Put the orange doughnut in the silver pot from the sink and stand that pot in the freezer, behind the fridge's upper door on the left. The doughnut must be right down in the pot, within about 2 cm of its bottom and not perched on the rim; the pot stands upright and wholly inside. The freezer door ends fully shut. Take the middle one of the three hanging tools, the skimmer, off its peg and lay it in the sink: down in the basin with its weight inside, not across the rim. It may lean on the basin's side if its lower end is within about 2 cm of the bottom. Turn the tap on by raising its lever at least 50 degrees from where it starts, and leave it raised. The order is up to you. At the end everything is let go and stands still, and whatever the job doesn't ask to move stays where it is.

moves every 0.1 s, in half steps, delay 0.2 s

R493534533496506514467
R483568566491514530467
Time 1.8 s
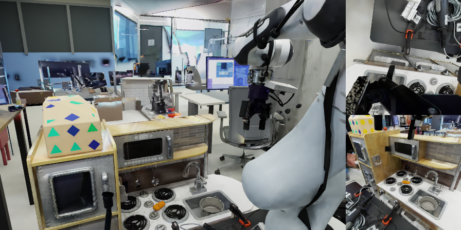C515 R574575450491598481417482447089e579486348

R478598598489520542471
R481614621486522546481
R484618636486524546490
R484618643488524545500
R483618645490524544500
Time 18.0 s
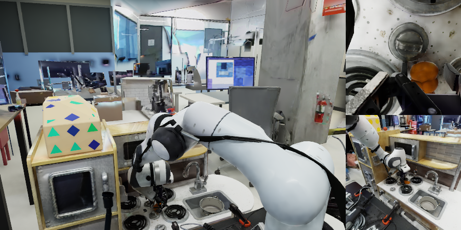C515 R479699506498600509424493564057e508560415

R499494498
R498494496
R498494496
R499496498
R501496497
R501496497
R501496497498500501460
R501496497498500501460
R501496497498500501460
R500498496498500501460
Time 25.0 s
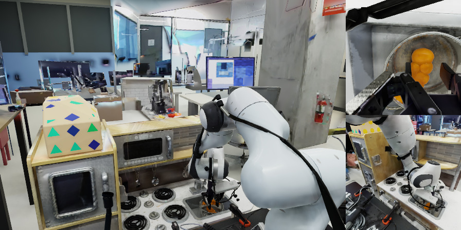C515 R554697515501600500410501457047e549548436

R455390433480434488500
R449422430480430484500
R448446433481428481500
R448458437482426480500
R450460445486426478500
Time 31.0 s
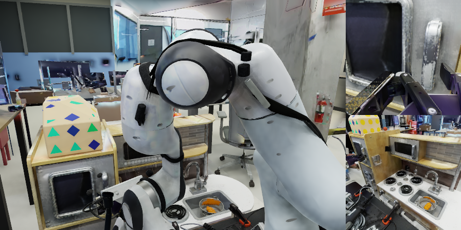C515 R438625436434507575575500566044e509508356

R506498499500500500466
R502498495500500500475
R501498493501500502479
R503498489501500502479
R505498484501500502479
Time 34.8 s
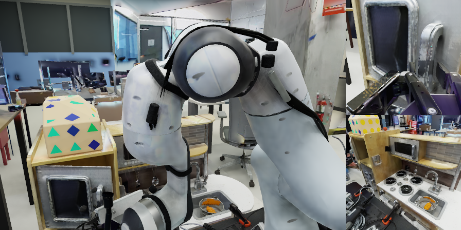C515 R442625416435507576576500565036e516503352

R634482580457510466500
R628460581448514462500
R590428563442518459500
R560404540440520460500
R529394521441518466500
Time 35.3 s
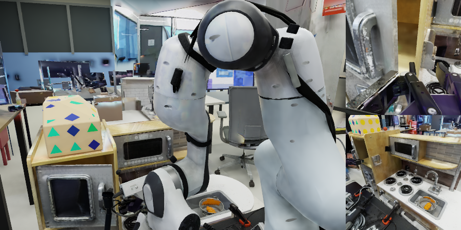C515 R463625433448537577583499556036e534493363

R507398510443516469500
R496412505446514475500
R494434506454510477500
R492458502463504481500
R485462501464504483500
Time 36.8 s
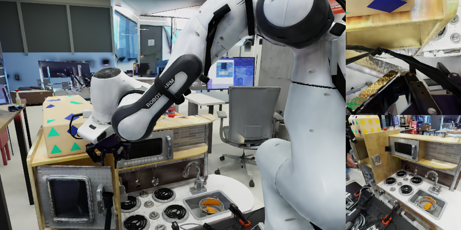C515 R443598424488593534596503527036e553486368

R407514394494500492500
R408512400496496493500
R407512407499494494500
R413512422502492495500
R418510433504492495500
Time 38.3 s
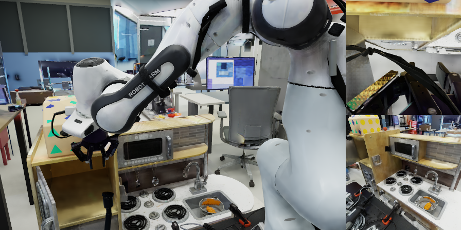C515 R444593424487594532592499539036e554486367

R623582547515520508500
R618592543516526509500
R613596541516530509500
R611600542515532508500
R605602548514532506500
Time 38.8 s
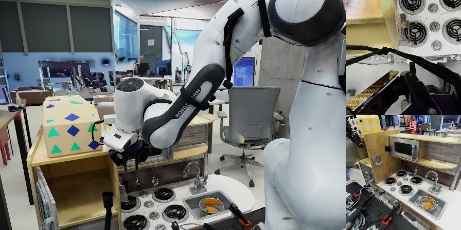C515 R468606438490589545597498525036e562485369

R601606553516530505500
R593610559515530503500
R590616563514528501500
R585618570511526499500
R581618579512524496500
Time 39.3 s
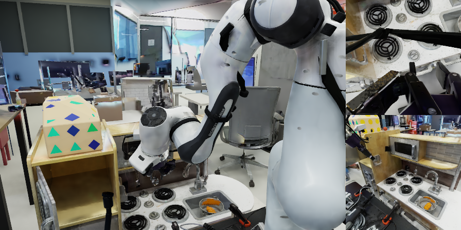C515 R489622450500582557600499502036e556487373

R573616590511522494500
R568618597511520494500
R562622603510518493500
R559624607508516494500
R557626610507514492500
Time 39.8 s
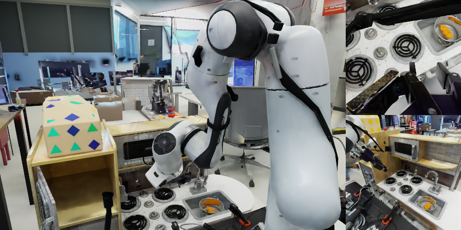C515 R506639465513576563599497484036e539494383

R553628612506512490500
R551630611503510489500
R548630610503510489500
R547632613504508491500
R548630615504508491500
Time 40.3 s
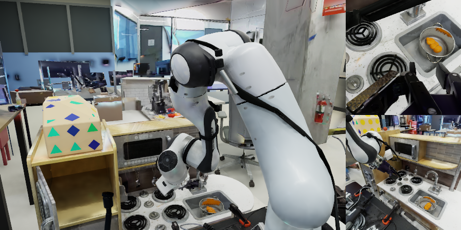C515 R518656485526570566595493471036e523510397

R550630614504508491500
R551630616503510489500
R553630615503510489500
R551630616502510487500
R551630616503508485500
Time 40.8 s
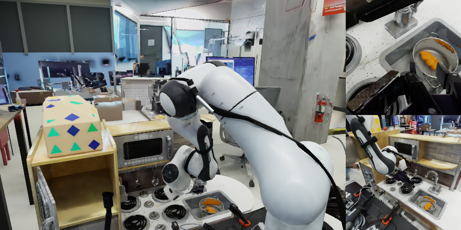C515 R530674506536566566591490461036e517532412

R552628618503508485500
R534600584501502488500
R515572553498498492500
R500544525497494495500
R491524512497492495500
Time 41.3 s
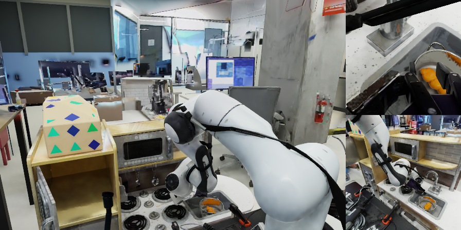C515 R539690523545561565587487452036e519551423

R491518505496492493500
R496516500496494493500
R499516498497496495500
R501514497
R502508499
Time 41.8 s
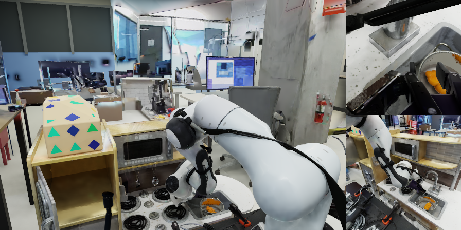C515 R538693525544561566588485455036e520556425

hold
hold
R500496500
hold
hold
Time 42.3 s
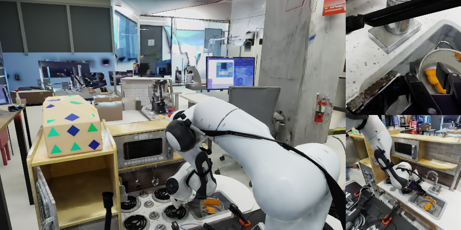C515 R538694525544561566588484455036e520557425

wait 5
R503512501498500501486
R506526503498500501486
R508542507498500501490
R510554510
R510564515
R509566518
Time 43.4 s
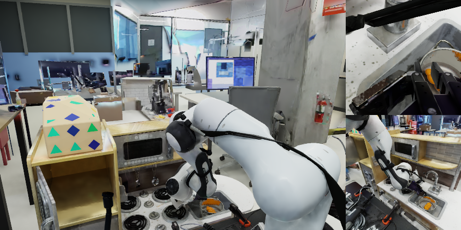C515 R539696524545561565588484455022e520559425

R506552515
R500536513
R497522511
R496514509
R497512506
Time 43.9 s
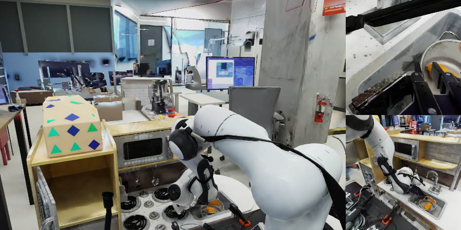C515 R541703526545561565588484455022e522566427

R498512505
R500512504
R499510503
R501506502
hold
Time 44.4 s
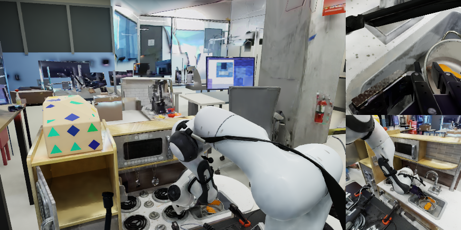C515 R540704526544561565588484455022e522567427

hold
hold
hold
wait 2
R499498498500500500478
R499498498500500500478
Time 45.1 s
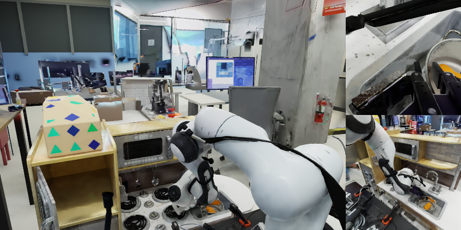C515 R541705527544561565588484455022e523568427

R499498498500500500481
R499498498500500500490
R499498498500500500491
R499498498500500500491
hold
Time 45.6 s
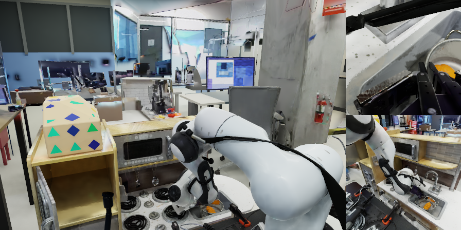C515 R540705527544561565588484455010e523567427

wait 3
R501462497
R500426496
R501390486
R505366475496500500491
R506354452492498502491
R507352428486498503491
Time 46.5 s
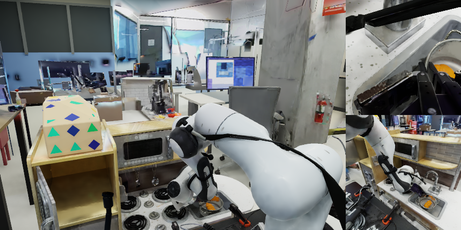C515 R540696528544561566588485455009e522559426

R491362403486492503491
R473370385485486501491
R450386373487478498491
R434396368489472497491
R425402368491468496491
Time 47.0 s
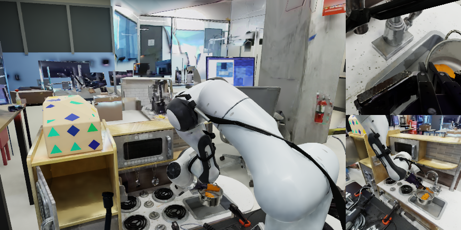C515 R535674516540566564590484461009e521536418

R425404372494466497491
R428402378495468496491
R432400382495468496491
R431402385498468496491
R430404386498466496491
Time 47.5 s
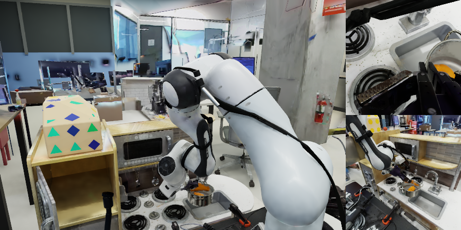C515 R516662494527570566596480482009e520518404

R427410385499464498491
R424414384497462499491
R423422382496462502491
R421426383496460502491
R420434384496460505491
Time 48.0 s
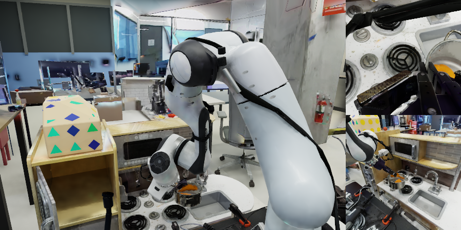C515 R501651475513573567598480503009e524505391

R418440385495460507491
R415448384493458508491
R414456383490458510491
R412464382486456512491
R412472382484456513491
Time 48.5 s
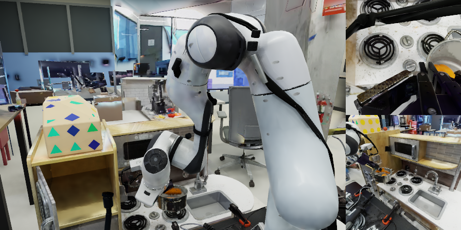C515 R480642451491577563594485531009e531496382

R410478383482456512491
R408482384480458513491
R404484384480458513491
R398486387478460514491
R395488389477460512491
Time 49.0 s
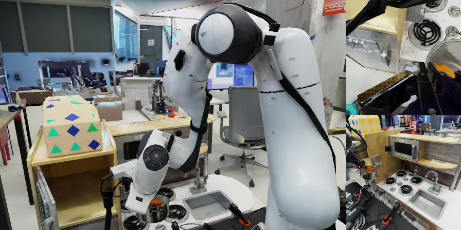C515 R465640430472582550583494556009e534494378

R393492389475460509491
R425500429480472506491
R458508468486486503491
R486514499491496500491
R498512510493500499491
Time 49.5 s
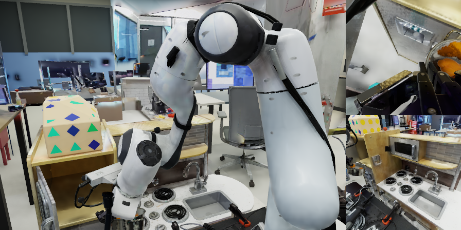C515 R446637408456584530565507576009e531495376

R500508509493502499491
R498506505493502499491
R497504504
R496504502
hold
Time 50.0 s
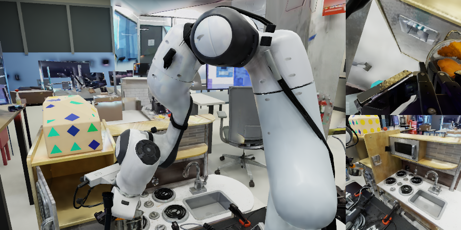C515 R446638409456585528565508576009e529496378

hold
hold
hold
hold
hold
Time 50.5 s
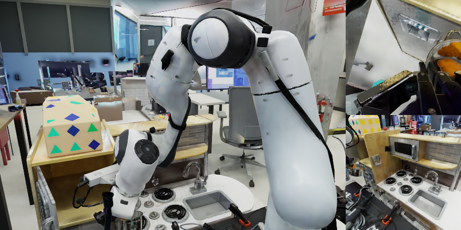C515 R446639409457586527565509575009e528497378

hold
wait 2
R473488505507498512491
R446478513512496523491
R419468523515496533491
R409464529515496537491
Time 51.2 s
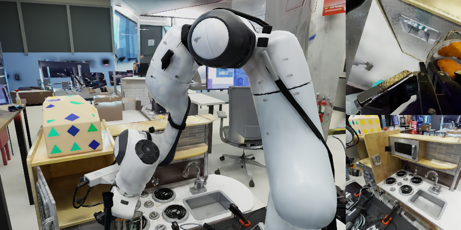C515 R444638410453584528564510577009e528497379

R406466532515496540491
R406470532513498541491
R409480542516498534491
R412486552519500531491e483530552
R425500572527502522491e477536558
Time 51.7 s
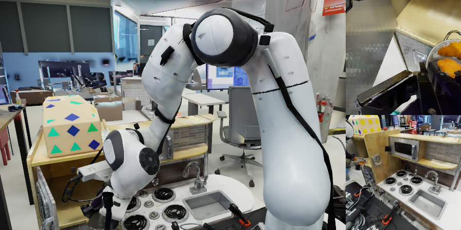C515 R427631415434567534558515580009e528498382

R436512589533504514491
R448522603539504504491
R449526604541504501491
R451528608543504500491
R451528608543504500491
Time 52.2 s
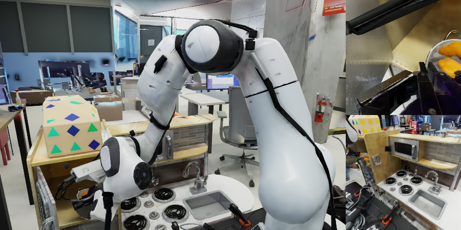C515 R416631429428553546557505582009e523504389

R452528605542504498491
R450528602544502497491
R459532576535500497491
R469538553526500497491
R478530527517500498491
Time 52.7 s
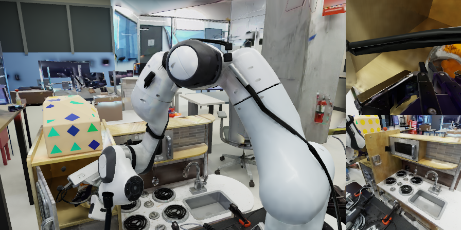C515 R409635448429540558558486580009e517512395

R485518515511500499491
R490508507509500500491
R497506506506500499491
R498506505506500499491
R498506505
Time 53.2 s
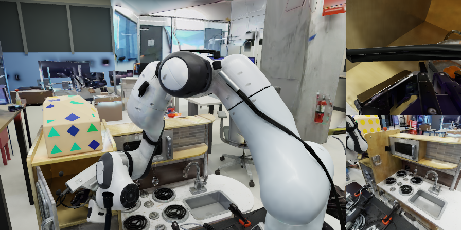C515 R406638451429537560557482580009e513517397

R500506504
R499506503
R501506502
R502504499
R502504499
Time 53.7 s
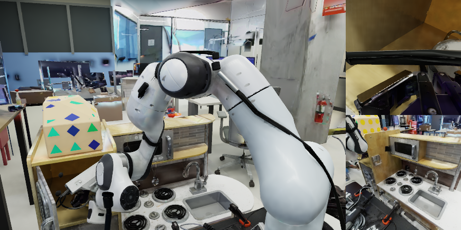C515 R406638451429536560557480579009e513518397

R502504499
R502504499
R502504499
R502504499
R502504499
R502504499
R502504499498502501519
R502504499498502501519
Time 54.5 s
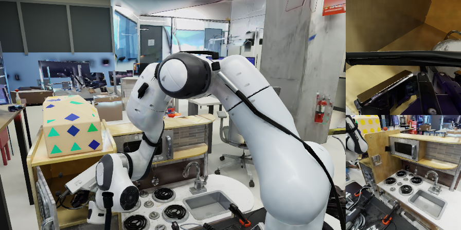C515 R406638451429536560557479579009e513518397

R502504499498502501519
R501498502498500501510
R501494502
R501494502
R508484498494510510500
